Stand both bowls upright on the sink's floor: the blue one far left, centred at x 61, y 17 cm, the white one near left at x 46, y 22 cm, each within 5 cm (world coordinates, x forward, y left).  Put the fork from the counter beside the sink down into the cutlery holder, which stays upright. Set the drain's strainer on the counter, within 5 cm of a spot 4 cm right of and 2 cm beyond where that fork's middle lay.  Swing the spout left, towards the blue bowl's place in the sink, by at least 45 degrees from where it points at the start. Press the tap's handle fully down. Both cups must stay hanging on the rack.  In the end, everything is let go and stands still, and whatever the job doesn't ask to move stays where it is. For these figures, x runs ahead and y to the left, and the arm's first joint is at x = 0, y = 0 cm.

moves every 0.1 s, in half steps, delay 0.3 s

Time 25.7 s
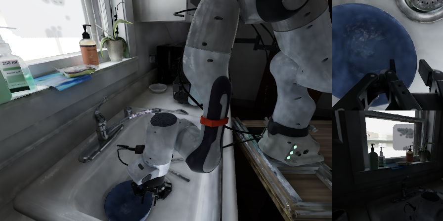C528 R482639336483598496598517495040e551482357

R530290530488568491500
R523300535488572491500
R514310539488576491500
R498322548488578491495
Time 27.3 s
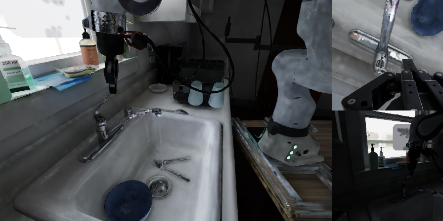C528 R453547374488599502511504401002e579457373

R475518493492512496500
R491504484492506496500
R501494484492504496500
R505492484492502496500
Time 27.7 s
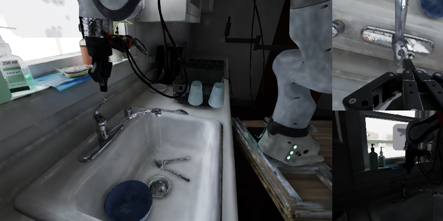C528 R443551382490599504490503401001e568463373

R507494485492502496500
R506498488493500498500
R504502492
R502502496
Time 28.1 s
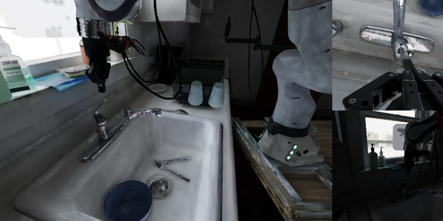C528 R442551382490599503488502401001e566464373

hold
hold
hold
hold
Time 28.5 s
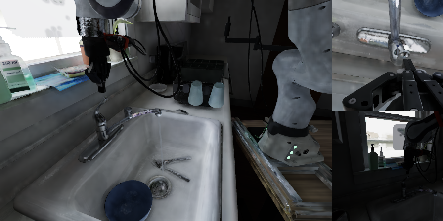C528 R442551381491600501487500401001e566464373

hold
R507510500
R515520497
R522530496
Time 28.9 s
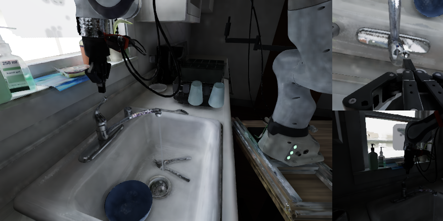C528 R442551381491600501487500401001e566464373

R529534496
R532532496
R536528496
R500500500500500500500
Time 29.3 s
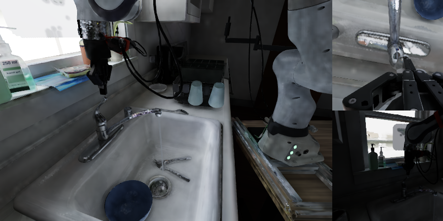C528 R444553380493600501488500401001e566464373

hold
hold
hold
hold
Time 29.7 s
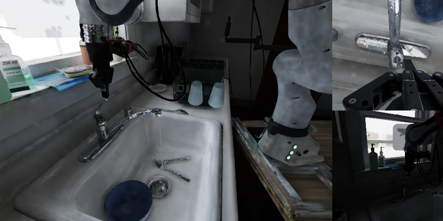C528 R445555380493600500488500401001e567464373

hold
hold
hold
hold
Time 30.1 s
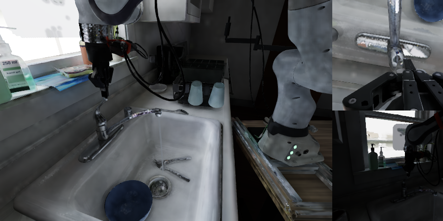C528 R445554380493600501488500401001e566464373

hold
R507504500
R513508498
R520512497501500502500
R528516497
R533520498
R539524496
R538526497
R535526497
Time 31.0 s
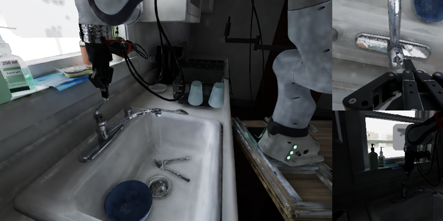C528 R445555380494600500488500401001e566464373

R530528497
R529528499
R527530500
R526532498
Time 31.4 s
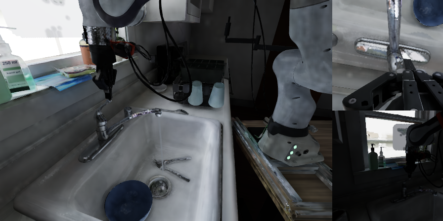C528 R448556379495600500488499401001e568463373

R522528499502500506500
R516524498502500506500
R513518498502500506500
R512512499
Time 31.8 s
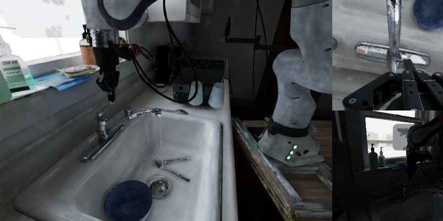C528 R451558379495600500488499401001e570462373

R514512499
R514512499
R516512498
R519512499
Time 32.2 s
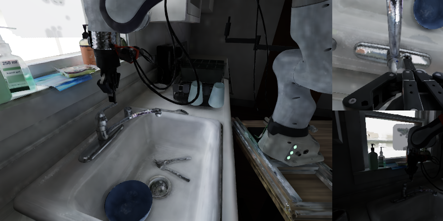C528 R450559379494600500488499401001e570461373

R519512499
R519512499
R519512499
R519512499
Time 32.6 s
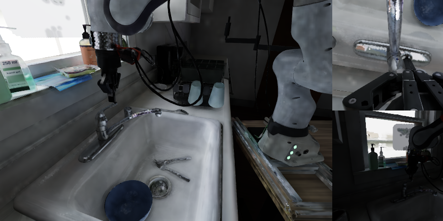C528 R450559379491600500488499401001e571461373

R519512499502500493500
R529486506502500493500
R541462512501500492500
R582466534502500489500
R617472558502500486500
R646502577502500486500
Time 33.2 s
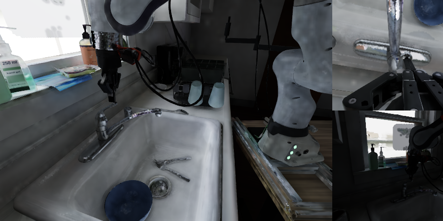C528 R451559379490600500488498401001e573460374

R662526585501500487500
R642558565500500490500
R614578543501498494500
R573582501
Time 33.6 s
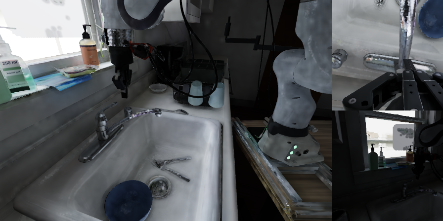C528 R464558386496600500487499401001e580456375

R543578471
R519546439503500500500
R504518415503504500500
R491498403504512502500
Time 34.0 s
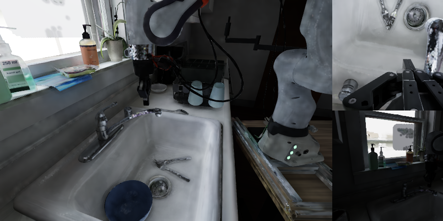C528 R480571391501600498487499401001e587453377

R483490399504516502500
R475488402504522502500
R469488406504526502500
R453488413504528502500
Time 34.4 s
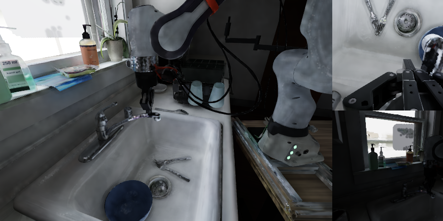C528 R483576378501600498487498401001e587453375

R440490415504530502500
R429494420504530499500
R423500425503528498500
R422502438505526496500
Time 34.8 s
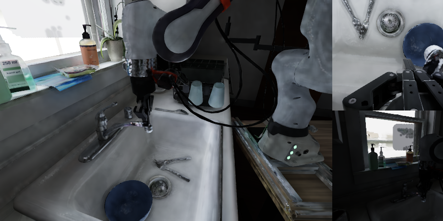C528 R481575362500600498476498403001e586454372

R425502446504524495500
R431500457504522495500
R436498463504520495500
R451498477504514495500
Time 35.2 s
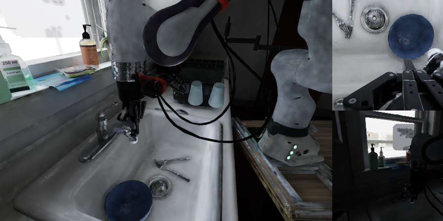C528 R474575350498600498465497406001e580456369

R465496489504510495500
R476496498504508495500
R483494500504506495500
R486494501504506495500
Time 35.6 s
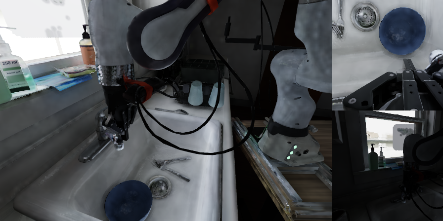C528 R467575345498600498459498409001e575459366

R486494501505506496500
R486496501503504498500
R488498501
R494500502
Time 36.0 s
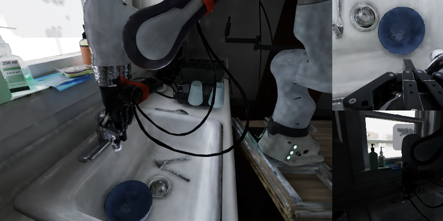C528 R466575344499600498457498410001e574460366

hold
hold
hold
hold
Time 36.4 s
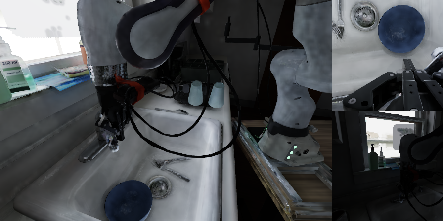C528 R464575344500600499456500410001e572461366

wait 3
R519490523
R538480544499498498500
R556476590499496496500
R571474627496492495500
R572480658495492494500
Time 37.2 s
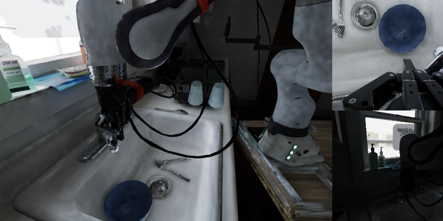C528 R464575345500600500455500411001e572461366

R570488672494490495500
R564496671494490495500
R559502665491490494500
R556504657491490494500
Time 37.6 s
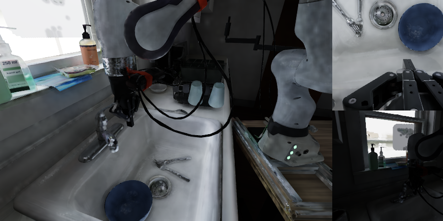C528 R470573364503600501456502410001e576458370

R552506655489490495500
R548506653489490495500
R545506653489492495500
R541510654489492495500
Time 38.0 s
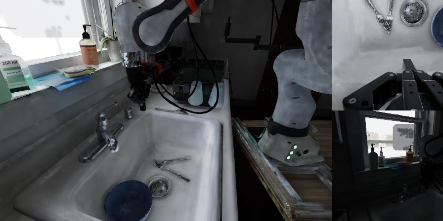C528 R477574393507600501459504409001e579456377

R534514654489492495500
R526526654489490495514
R522538655489490495506
R518552643489490495523
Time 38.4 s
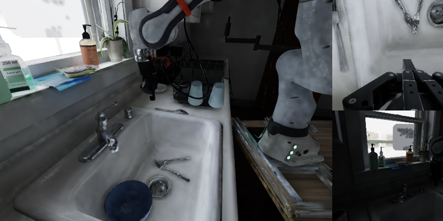C528 R485574419511599499461504408001e579457383

R517564631490492497514
R509560600490492497524
R502552573492494499514
R491532539494494502505
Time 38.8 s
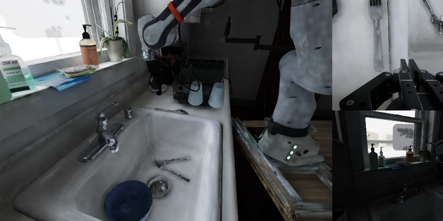C528 R491577440514599498464503407009e576459388

R483516515494496505500
R483506500494496505500
R485502496494496505500
R488502497494498505500
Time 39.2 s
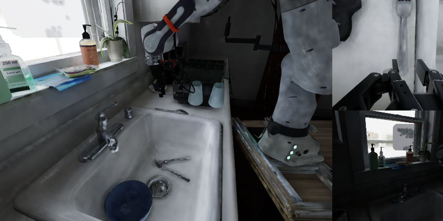C528 R495586455517598497466503406033e569465394

R489504495494498505500
R492504496495498504500
R494504499
R497502500
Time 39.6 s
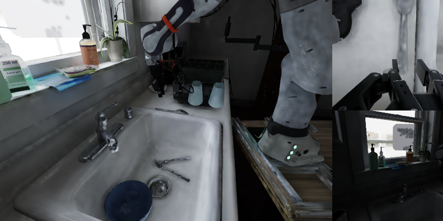C528 R493586455516599496466502406033e569465394

R498502501
hold
hold
hold
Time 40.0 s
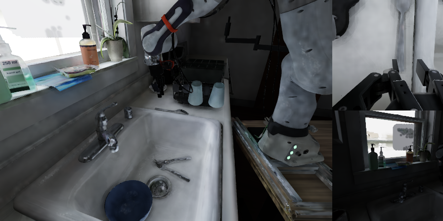C528 R493586455515599495467500406033e568466395

hold
R497524500
R496548501
R492576503
R489598505
R489592508
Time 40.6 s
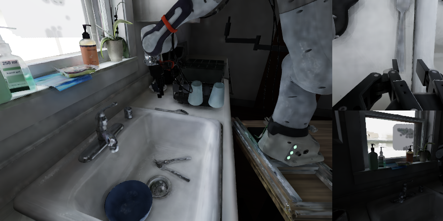C528 R493587454515599494467500406033e568466395

R489578508
R490556510
R489538508
R490526507
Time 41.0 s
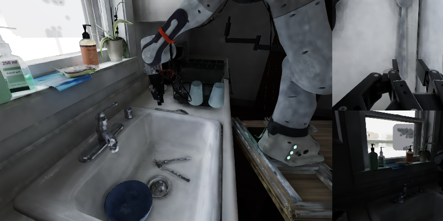C528 R492599454516598494467499406033e563471397

R492518506
R493516508
R495516506
R495514506
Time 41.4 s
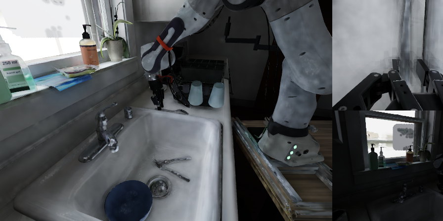C528 R492606454517598494467500406033e560474398

R495510506
R494506505
R494504505
R494504505
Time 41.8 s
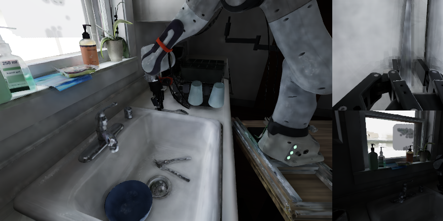C528 R492607454517598494467499406033e559475398

R496504505
R500504503
R501504502
R503504500
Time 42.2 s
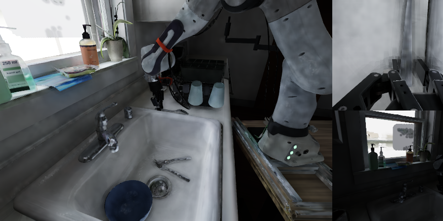C528 R491608455516599494467500406033e559475398

R503504500
R503504500500502500467
R503504500500502500467
R504502499500502500470
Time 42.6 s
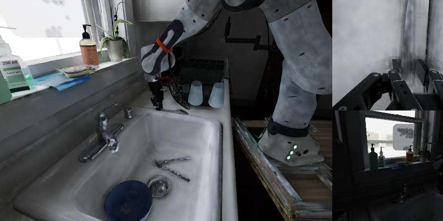C528 R491608455515599495467500406033e559475399

R506500498500502500480
R505500496500500500482
R505500496500500500482
R505470496500500500482
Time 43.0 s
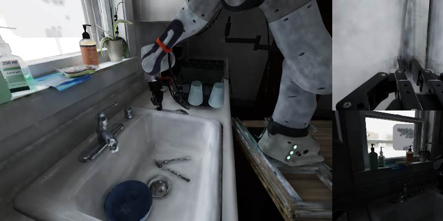C528 R491607455515599495467500406018e559475399

R505440496
R505386496
R509338496
R518300494
R525282494
R546284496505502494490
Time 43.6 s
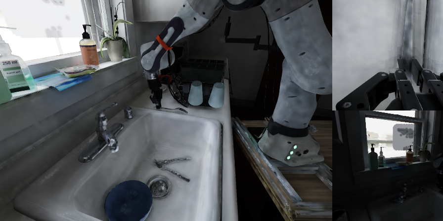C528 R489602456513599495467499406018e561473398

R564294495508502491490
R602322500517504490490
R631344503525506489490
R666380507532506489490
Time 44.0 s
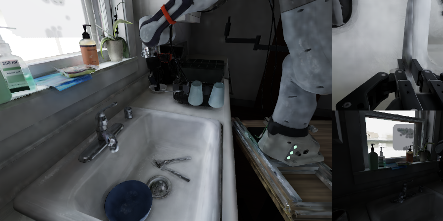C528 R488577456511599494468498405018e570465395

R691408506536506491490
R696434527541504492490
R690452549545504494490
R657474586548502497490
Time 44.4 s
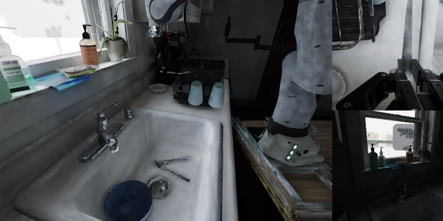C528 R502552461515599507468512406018e587455390

R630488616546502498490
R593502640544502500490
R566510657543502498490
R545516666542502496490
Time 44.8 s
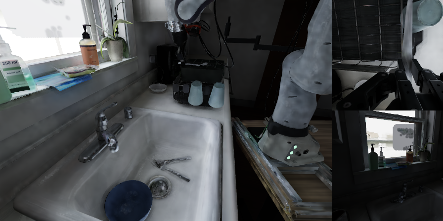C528 R527544473520594529469534411018e605449385

R532520675544502495490
R524520681542504494490
R520516689542504494490
R517512696542504494490
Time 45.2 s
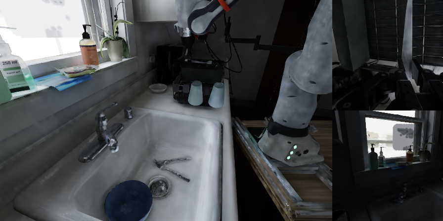C528 R537545496520586548470552420018e605450388

R517510699545504494490
R514508691542504494490
R512506682542502494490
R505502648535502494490
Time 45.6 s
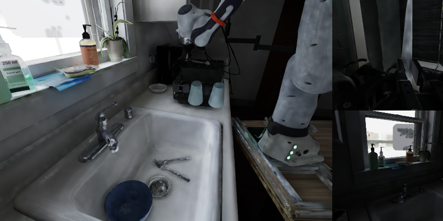C528 R541548518521576561471565430018e596453395

R500496619529502496490
R494490576520500497490
R492482546514500499490
R495478526512500499490
